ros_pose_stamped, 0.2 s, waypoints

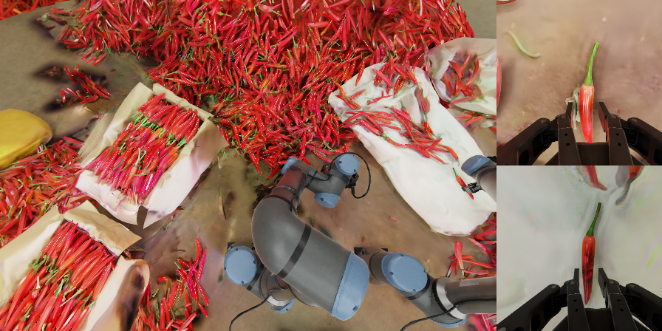R 343 -734 51, 4 -7 -100, 45 -89 8, 29. L 345 -80 21, 1 0 -100, -100 5 -1, 38. Camera 90 238 1050, 31 3 -95, 4 -100 -2
right_pose: {position: {x: 0.3431, y: -0.7338, z: 0.0513}, orientation: {x: 0.972, y: 0.230, z: 0.011, w: 0.037}}
right_gripper: {position: 0.0290}
left_pose: {position: {x: 0.3446, y: -0.0802, z: 0.0208}, orientation: {x: -0.690, y: 0.724, z: -0.002, w: 0.002}}
left_gripper: {position: 0.0381}

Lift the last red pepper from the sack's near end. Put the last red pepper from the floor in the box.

right_pose: {position: {x: 0.3430, y: -0.7337, z: 0.0457}, orientation: {x: 0.972, y: 0.230, z: 0.011, w: 0.037}}
right_gripper: {position: 0.0136}
left_pose: {position: {x: 0.3447, y: -0.0802, z: 0.0163}, orientation: {x: -0.690, y: 0.724, z: -0.002, w: 0.003}}
left_gripper: {position: 0.0178}
